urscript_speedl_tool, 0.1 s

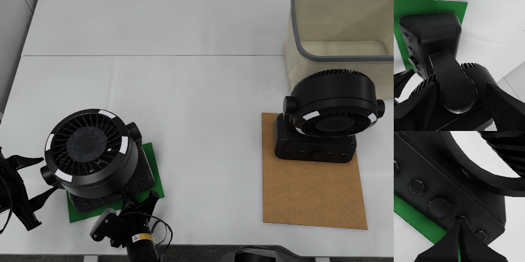R -176 805 231, -32 45 83, 62 -56 55, 0. L -327 668 239, 37 71 60, -45 -42 78, 60. Camera 854, -1 89 45, 100 2 0

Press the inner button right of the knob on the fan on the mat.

speedl(in_tool([0.000, 0.000, 0.000, 0.00, 0.00, 0.00]), a=5) # right
rq_move(255) # right
speedl(in_tool([-0.005, -0.001, 0.003, 0.00, 0.00, 0.00]), a=5) # left
rq_move(106) # left
